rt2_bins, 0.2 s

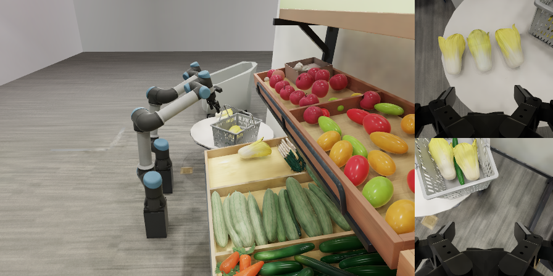R 429 116 404, 29 15 -95, 46 -89 0, 85. L 400 775 348, 43 8 -90, -6 -99 -12, 85. Camera 304 -1731 1091, 3 90 -44, 100 -4 0

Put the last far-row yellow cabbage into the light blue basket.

0 119 101 151 130 124 107 0 128 128 128 128 128 128 0
